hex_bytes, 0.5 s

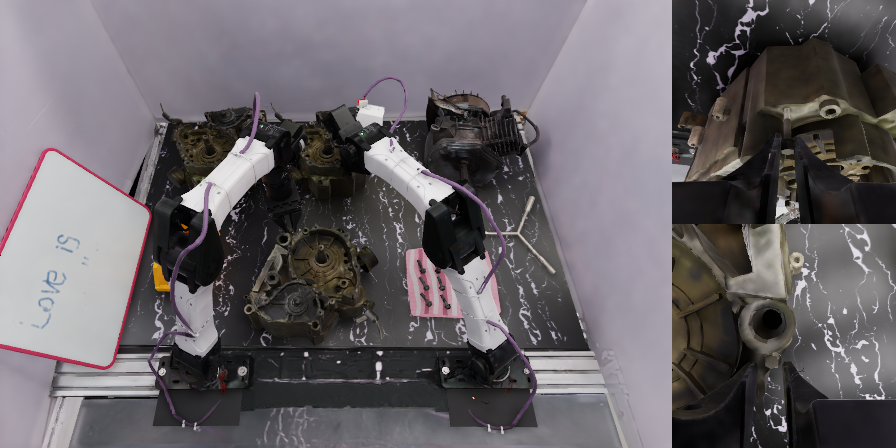R 59 825 668, 17 74 65, 97 0 -26, 20. L -110 811 480, 1 100 -3, 94 0 33, 9. Camera 949, 0 86 51, 100 0 0

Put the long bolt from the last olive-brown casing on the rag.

804804800800800800C48800800800800800800FFF
